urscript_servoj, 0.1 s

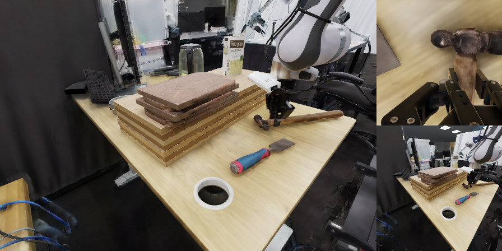R joints -7 15 -4 -146 1 161 107, 446 -86 19, 0 0 -100, 87 -49 0, 28. Camera 164 513 357, 70 -51 -50, -61 -79 -4
servoj([-0.1286, 0.2585, -0.0616, -2.5475, 0.0135, 2.8125, 1.8683])
rq_move(173)

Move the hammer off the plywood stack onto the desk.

servoj([-0.1274, 0.2585, -0.0619, -2.5473, 0.0110, 2.8119, 1.8694])
rq_move(238)
